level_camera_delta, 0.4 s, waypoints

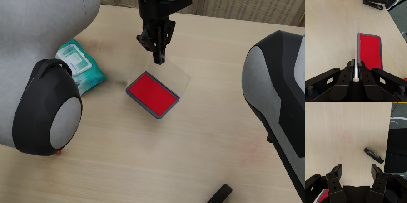R 232 598 250, -6 100 -7, -14 -8 -99, 55. L 17 725 487, 10 85 -52, -63 -35 -69, 5. Camera 893, 0 90 44, 100 0 0

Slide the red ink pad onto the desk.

R481520578489503510501 L529494482500473502495
